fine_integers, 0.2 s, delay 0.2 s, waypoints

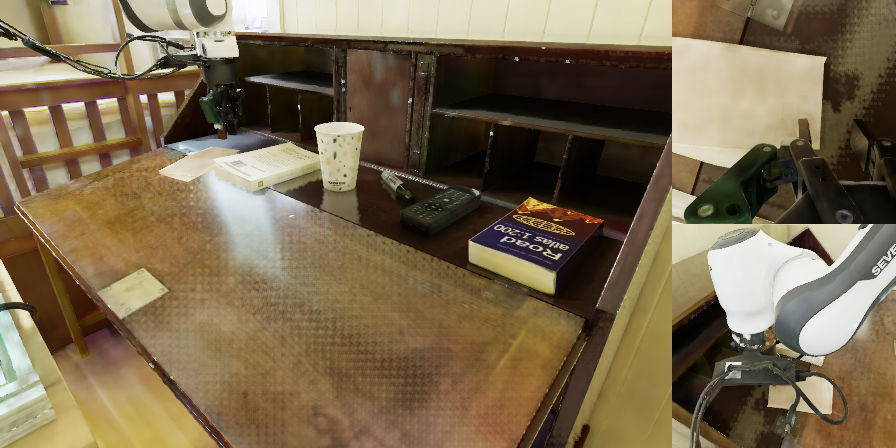R 578 223 44, 0 0 -100, 91 40 0, 36. Camera 83 -642 289, 63 63 -45, 71 -71 -1
57784,22306,4359,-17148,-26314,25,3562

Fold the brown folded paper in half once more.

57635,22477,3689,-17268,-26236,-63,3629
